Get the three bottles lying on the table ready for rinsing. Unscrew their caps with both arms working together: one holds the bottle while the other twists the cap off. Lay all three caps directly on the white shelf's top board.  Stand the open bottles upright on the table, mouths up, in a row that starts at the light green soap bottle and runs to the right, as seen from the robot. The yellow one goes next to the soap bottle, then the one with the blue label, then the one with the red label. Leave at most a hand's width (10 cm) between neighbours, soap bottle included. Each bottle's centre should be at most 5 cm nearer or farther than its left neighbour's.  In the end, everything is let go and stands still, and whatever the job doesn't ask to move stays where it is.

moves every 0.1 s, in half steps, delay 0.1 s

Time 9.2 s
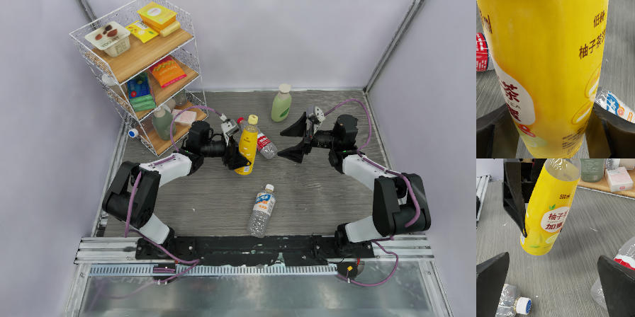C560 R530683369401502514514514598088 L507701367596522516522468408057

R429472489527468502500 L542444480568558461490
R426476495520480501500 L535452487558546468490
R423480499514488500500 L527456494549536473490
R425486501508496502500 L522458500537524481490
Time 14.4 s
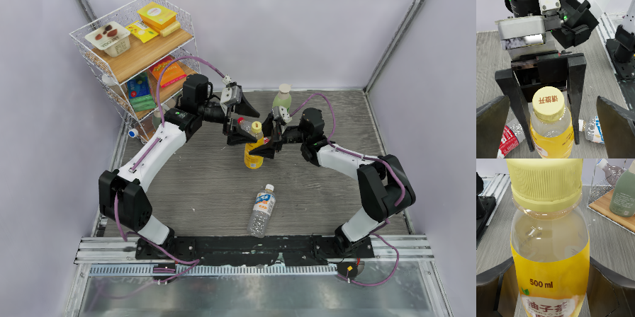C560 R506679366400501495495501600058 L512654365599511490489502401087

L503512508
L500504507
L502500506
L502496506
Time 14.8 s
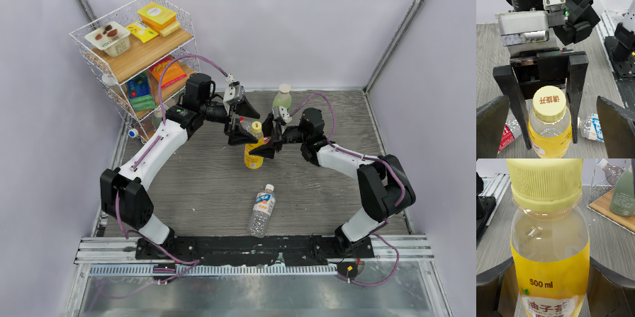C560 R506679366400501495495501600058 L513656365599514490491498400087

L502496506
L502494506
L502496503
hold
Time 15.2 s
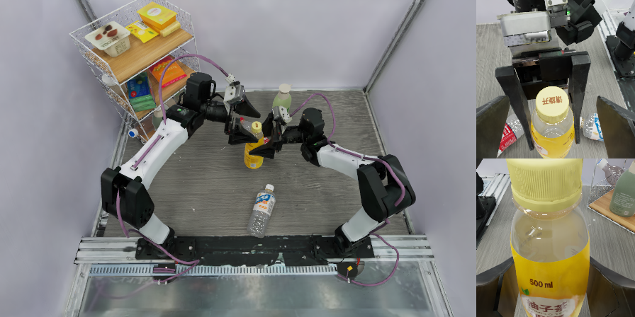C560 R506679366400501495495501600058 L513655366599514490490500400087

hold
hold
L504492500502500499491
L509486499499500498491
L508488497499500498483
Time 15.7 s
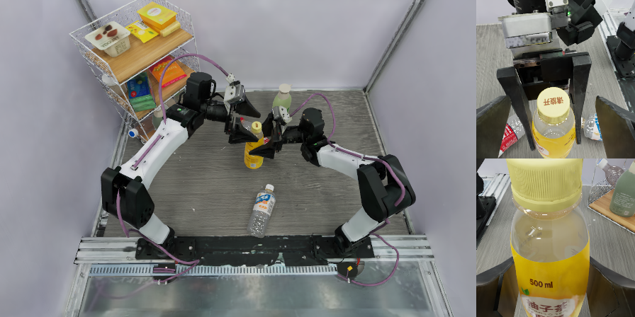C560 R506679366400501495495501600058 L513655366599514490490500400082

L506490498499500498489
L503496501499500498482
L503496501499500498489
L501496502500500500493
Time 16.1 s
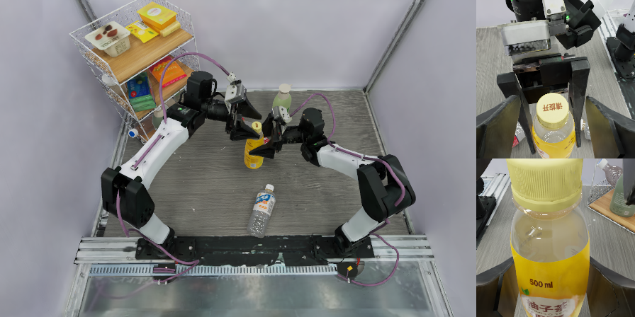C560 R506679366400501494494501600058 L514654366599514490490501401061

hold
hold
hold
L501502497497500499492
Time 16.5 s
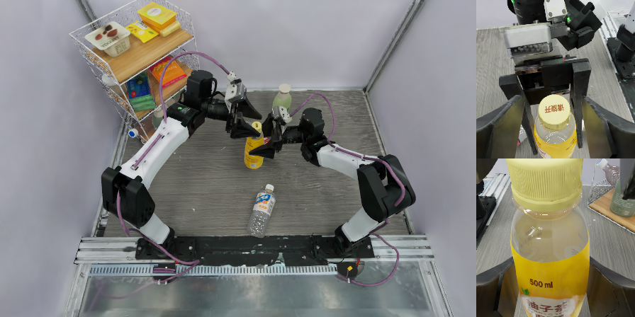C560 R506679366400501494494501600058 L514654366599513490490502401058

L501502497497500499492
L501502497498500501494
hold
hold
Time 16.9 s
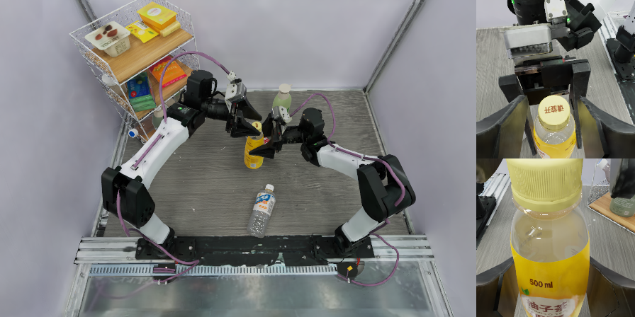C560 R506679366400501494494501600058 L514653366599513490490501401050

hold
L498502501500500500460
L498502501500500500460
L498502501500500500461
L498502501500498500472
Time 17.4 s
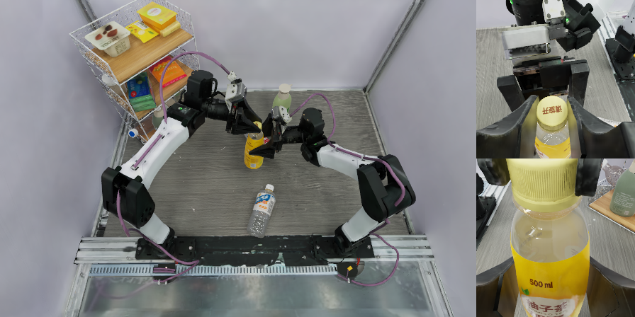C560 R506679366400501495495502600058 L514653366599513490489501401028

L498502501500498500472
L498502501500498500472
R500500512500514500490 L499500513500486500490
R500498522500528500490 L500500522498472501490
R503498531500546500490 L497496528498454501490
